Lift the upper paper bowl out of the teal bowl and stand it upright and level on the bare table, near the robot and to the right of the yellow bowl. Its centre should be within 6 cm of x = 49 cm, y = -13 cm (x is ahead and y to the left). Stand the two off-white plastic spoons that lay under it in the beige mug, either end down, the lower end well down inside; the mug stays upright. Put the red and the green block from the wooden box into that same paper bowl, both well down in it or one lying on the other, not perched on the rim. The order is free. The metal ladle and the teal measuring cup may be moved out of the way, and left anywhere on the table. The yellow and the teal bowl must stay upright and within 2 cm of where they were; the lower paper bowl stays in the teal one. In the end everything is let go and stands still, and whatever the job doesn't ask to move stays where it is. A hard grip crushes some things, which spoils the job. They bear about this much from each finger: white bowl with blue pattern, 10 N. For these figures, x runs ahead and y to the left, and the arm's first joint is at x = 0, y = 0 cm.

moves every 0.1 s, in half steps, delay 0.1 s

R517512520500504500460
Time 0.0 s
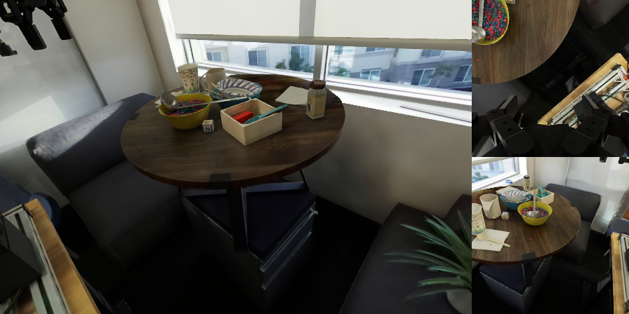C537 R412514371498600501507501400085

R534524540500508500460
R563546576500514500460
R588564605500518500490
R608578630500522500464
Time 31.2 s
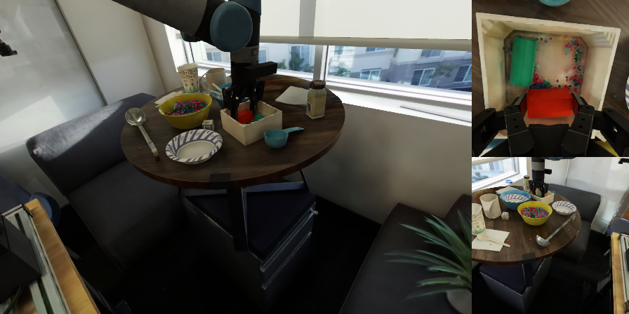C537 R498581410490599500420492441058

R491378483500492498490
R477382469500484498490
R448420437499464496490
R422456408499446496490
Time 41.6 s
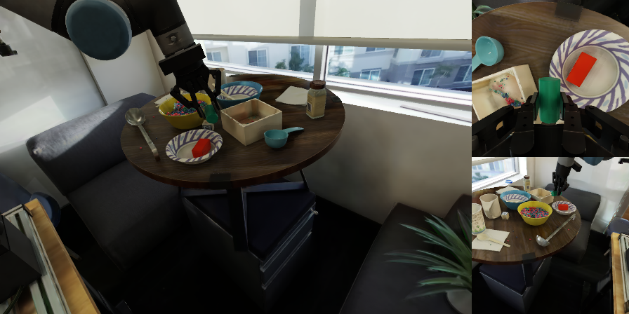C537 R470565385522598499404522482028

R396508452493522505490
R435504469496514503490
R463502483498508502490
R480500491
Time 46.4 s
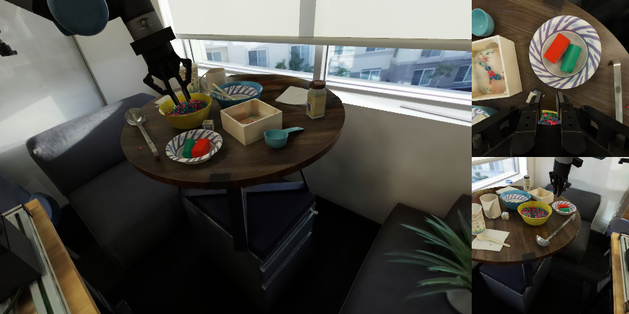C537 R458558400524597494412520457020

R521480731468388503500
R520484725468392503500
R519486717468396503500
R516490684472412502500
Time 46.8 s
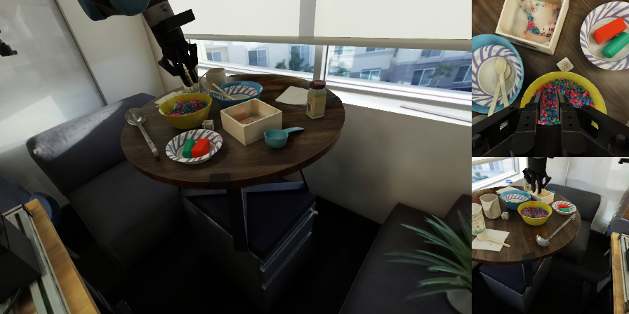C537 R462555430527596493444509417020

R512494650476428501500
R509498602484452502500
R505502562490470501500
R503504534494484501500
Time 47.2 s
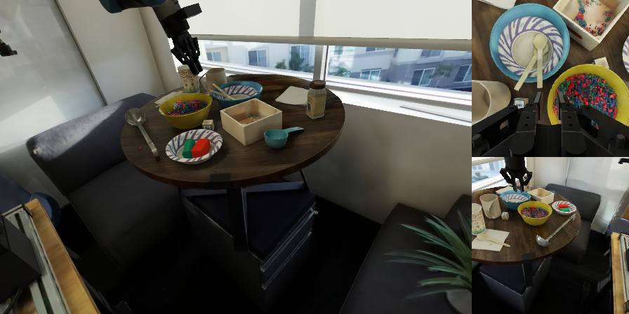C537 R463553447528596492469501405020

R503504518496492501500
R501504508
R501504504
R500504502
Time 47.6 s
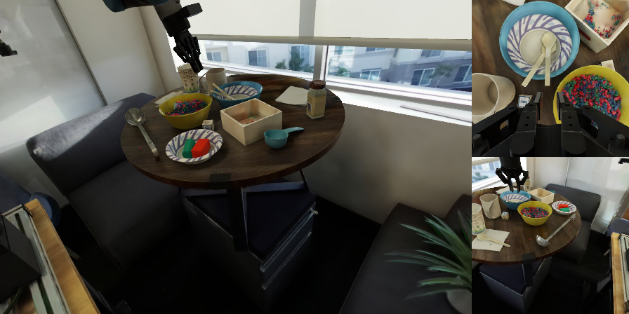C537 R463553449529596492473500404020

R500504500
hold
hold
hold
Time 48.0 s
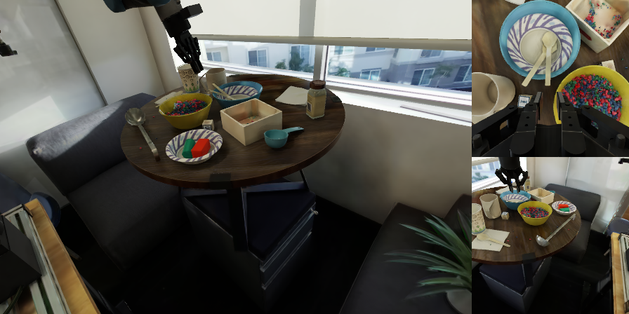C537 R463554449528595491473499404020

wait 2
R508520501499502494500
R516542502496504486500
R524564501496504484500
R530582500495504482500
R530584498496504486500
R529580494497502492500
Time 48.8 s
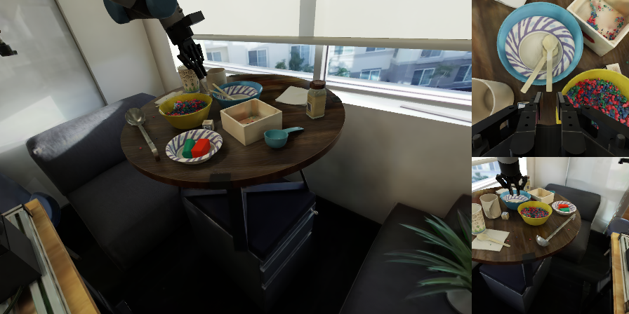C537 R466561449535593489471500404020

R523568495
R519558493
R513540494
R509526495
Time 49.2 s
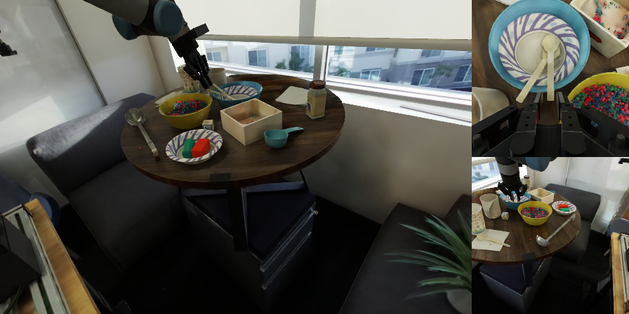C537 R469569449536593489471500404020

R505516495
R503510495
R502506498500500500480
R500502498500500500480
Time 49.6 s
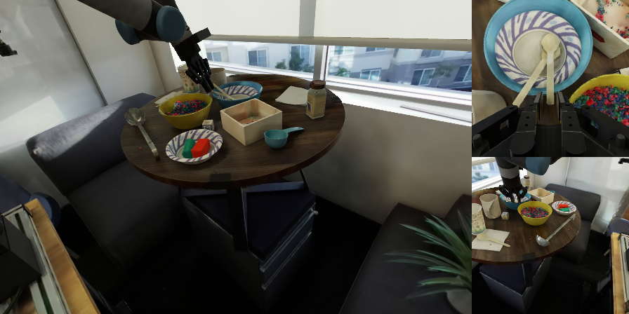C537 R470571448536593489471500404020

R500500500500500500480
hold
R498498500500500500488
R498498500500500500491
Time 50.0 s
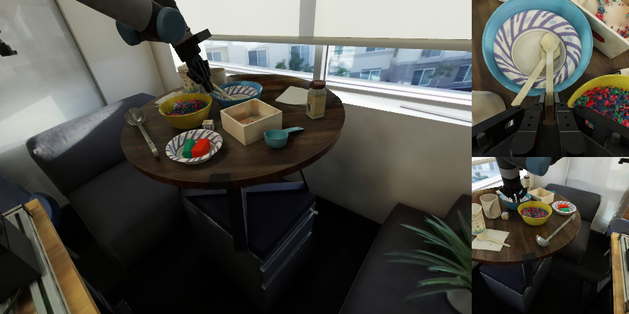C537 R470571448536593488471500404010

R498498500500500500491
R498470500500500500491
R500444500
R500402512507506505491
R501366524514510510491
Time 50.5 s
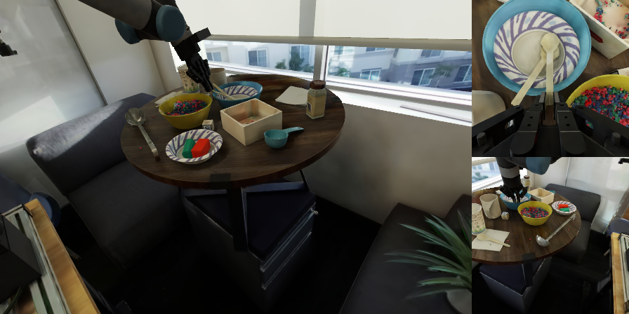C537 R469568448535593488471499404010

R503338548528522524491
R502320568540534537491
R501322589545542548491
R499328603551548557491
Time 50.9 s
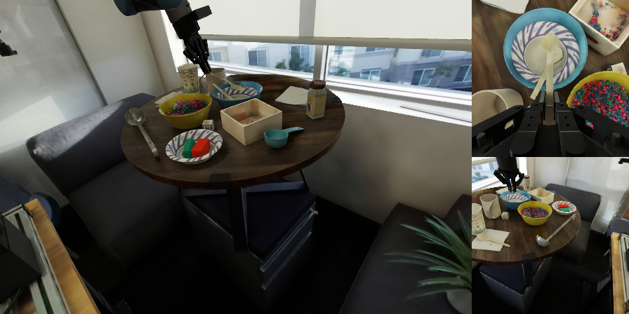C537 R470553453527596494463504407010

R497352618549552562491
R494376626548552566491
R491406635542552569491
R490428641539550571491
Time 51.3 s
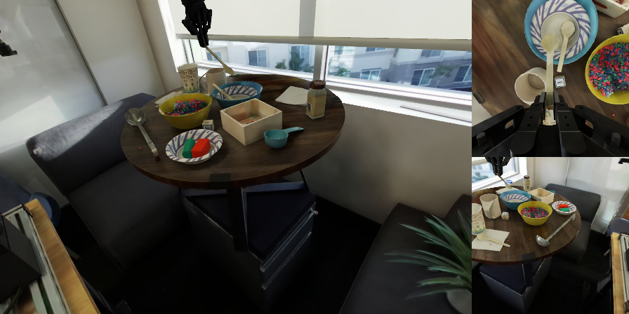C537 R469534468499599513441510420010

R490450625531544562491
R491464608526536555491
R495476576518526538491
R497486549509516523491
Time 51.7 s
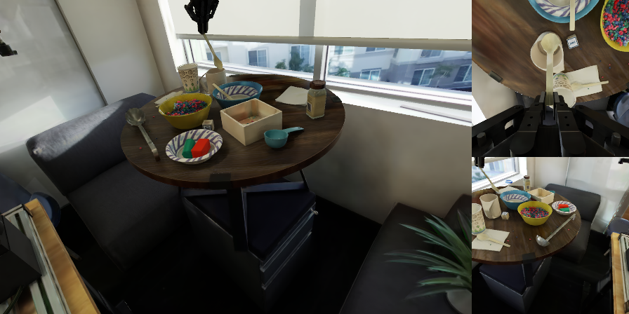C537 R468529481480594526427504432010

R500492526506508513491
R502496514503504506491
R501496506
R503498504
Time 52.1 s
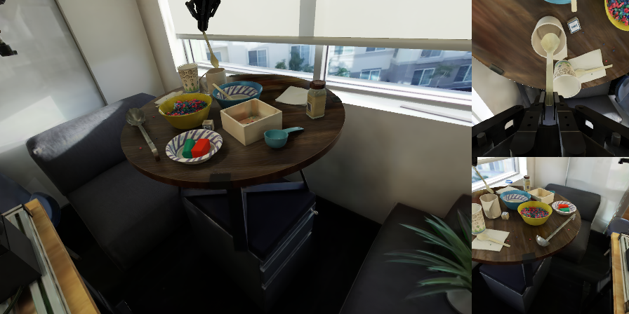C537 R467528485474592530424500435010

hold
hold
hold
hold
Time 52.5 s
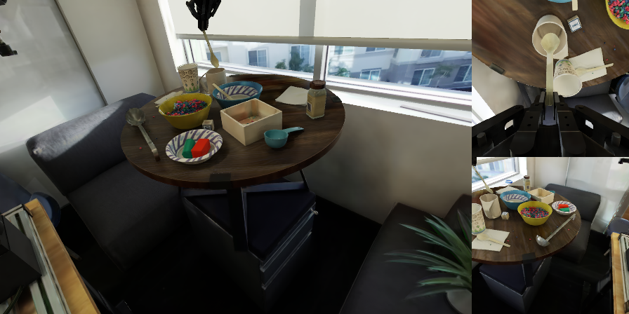C537 R468528486474591531423500436010

hold
R500526500
R500552500
R500588500502500502491
R500618500
R500626500505500503491
R500626500
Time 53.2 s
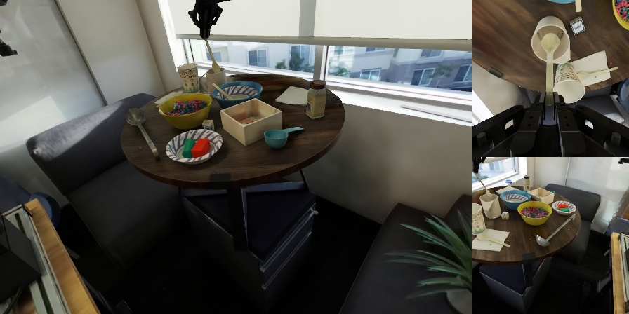C537 R468536486474591532423500436010

R498608498
R498590498
R498562498
R498540498
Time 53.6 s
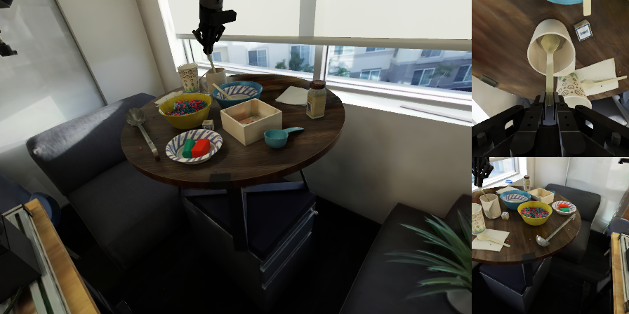C537 R468550486473591533423501436010

R498524498
R498514498
R498510498500500502514
R498506498500500502511
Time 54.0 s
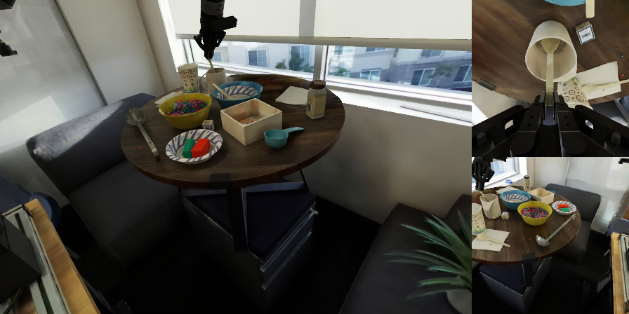C537 R468553486473590533423501436010

R498504498500500500511
R500500500500500500511
R500498500500500500509
hold
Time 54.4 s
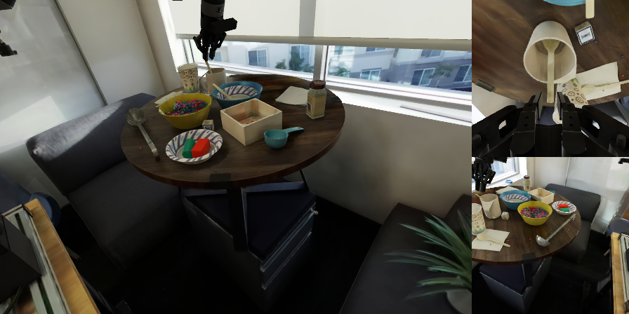C537 R468553486473590533423500436020

hold
hold
hold
hold
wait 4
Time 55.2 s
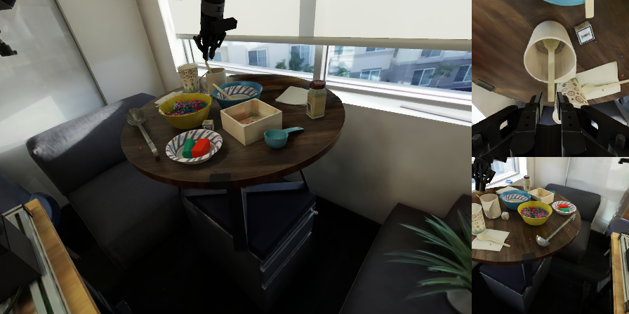C537 R468553486473590533423500436020

hold
R505480491
R512460482498500498500
R513460462488500486500
R512464442478500473500
R505484421465500455500
R498504403453500440500
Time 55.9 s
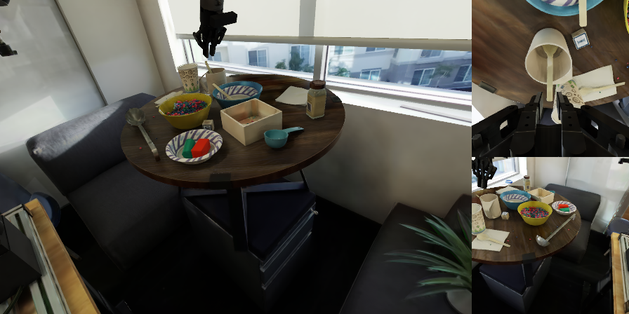C537 R469550482477593529423501436020

R492520392445500429500
R490528386441500426500
R489526398448500433500
R489520413455500442500
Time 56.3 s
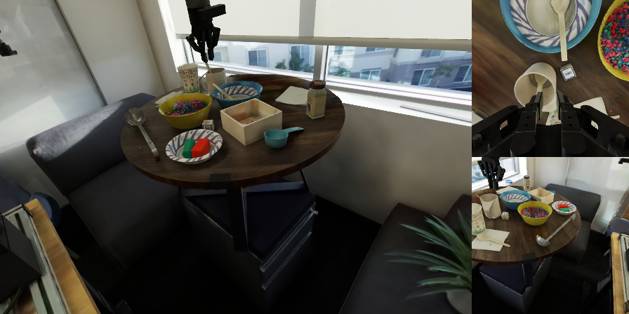C537 R469553468506600505425508435020

R491512441470500458500
R493506463480500473500
R495500479490500485500
R497498490495500493500
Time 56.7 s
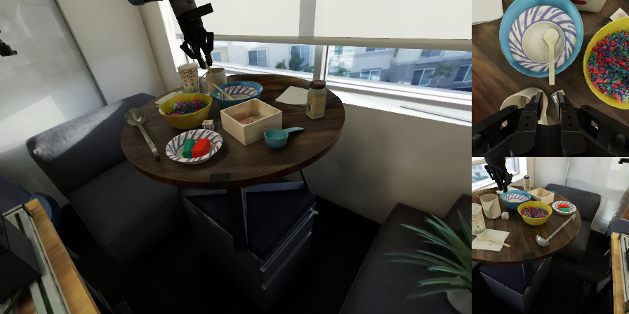C537 R468554461523597493427512433020

R497498494
R498498498
R496498499
hold
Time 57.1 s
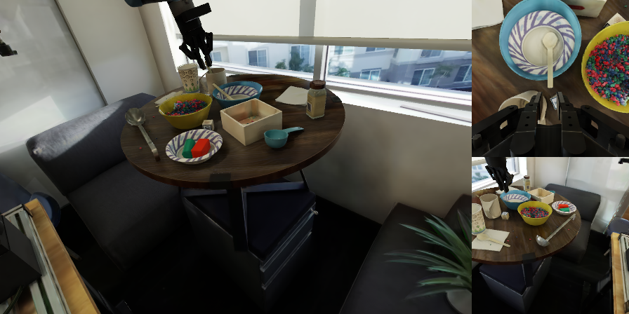C537 R468554461524597492427513433020

hold
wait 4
R508522499
R514544498498498502500
R520566495
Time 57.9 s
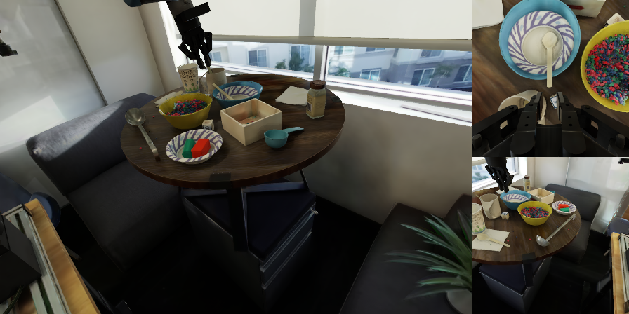C537 R468555461524597492427513433020

R523584493
R521588493
R521584491
R517574491
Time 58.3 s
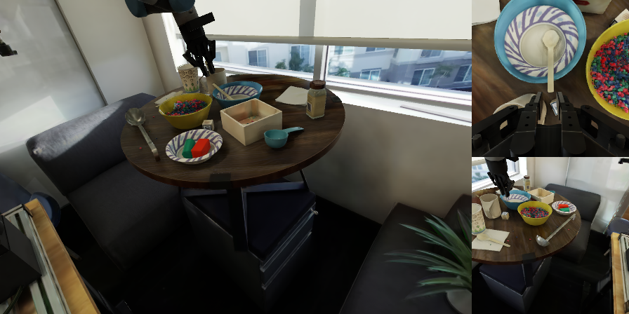C537 R470563460524597492427512432020

R515564492
R509548495
R507536495
R504524497
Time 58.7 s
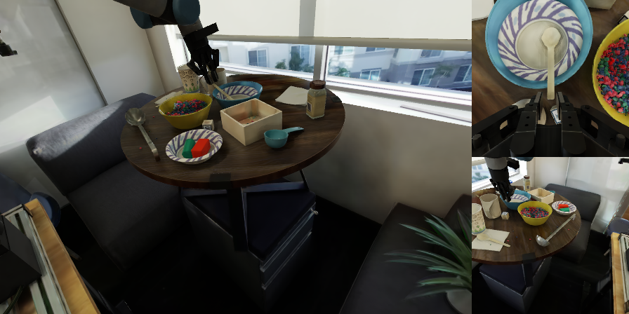C537 R472569460524597492427512432020

R504518497
R502514498498500500480
R501512496498500500480
R502510498498500500480
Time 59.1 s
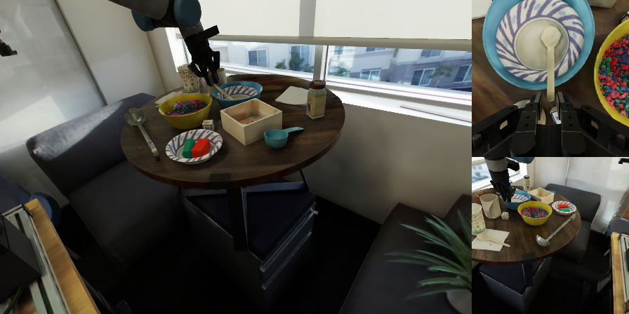C537 R472570460524597492427512432020

R502508498
R502506498498500500488
R500502498500500500491
R500500500500500500491
